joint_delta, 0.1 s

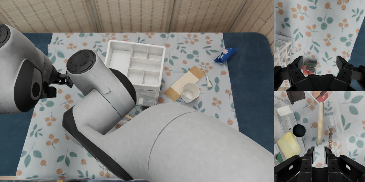R joints 26 14 12 -121 -8 132 113, 455 84 158, 0 -6 -100, -90 43 -3, 22. L joints 16 -6 -16 -137 -3 140 134, 515 258 230, 14 0 -99, -7 100 -1, 72. Camera 223 -18 858, 39 1 -92, -1 -100 -1

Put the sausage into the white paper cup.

R499500499499499501499501 L500500500500500500500499
